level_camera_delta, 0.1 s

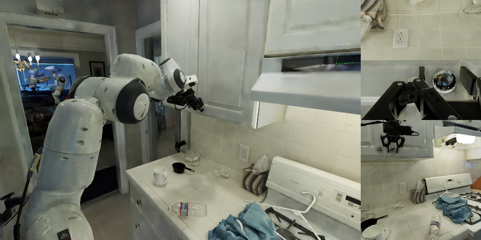R 105 208 1027, 53 75 40, -61 1 79, 48. Camera 698, 0 26 97, 100 0 0

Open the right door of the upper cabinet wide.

R502498504502499499499
